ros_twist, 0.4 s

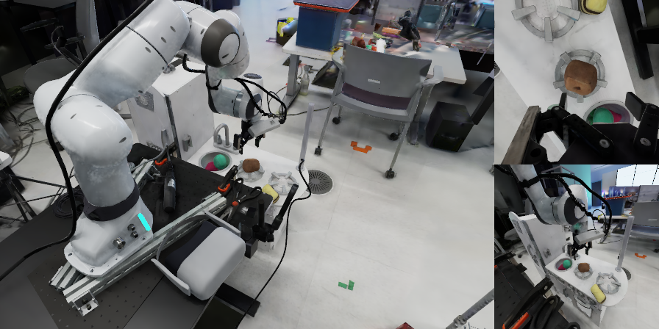R 618 -18 151, -3 2 -100, -93 37 4, 84. Camera -253 -527 984, 63 38 -67, 51 -86 0

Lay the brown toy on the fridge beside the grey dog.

twist: {linear: {x: 0.000, y: 0.000, z: 0.001}, angular: {x: 0.00, y: -0.01, z: 0.00}}
gripper: {position: 0.084}
